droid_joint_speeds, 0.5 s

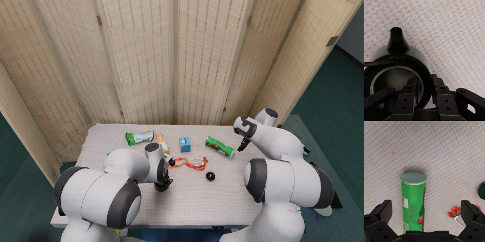R joints -6 8 -9 -123 17 135 52, 563 -370 214, 13 16 -98, -83 56 -2, 85. L joints -5 1 -15 -153 -20 150 -13, 368 96 97, -11 -15 -98, -54 -82 19, 15. Camera -96 21 1134, 68 -2 -73, -1 -100 2

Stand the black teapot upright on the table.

[-0.07, 0.37, 0.00, 0.37, 0.20, 0.02, 0.10, 0.00, -0.29, 0.41, -0.14, 0.34, 0.20, 0.15, -0.57, 1.00]
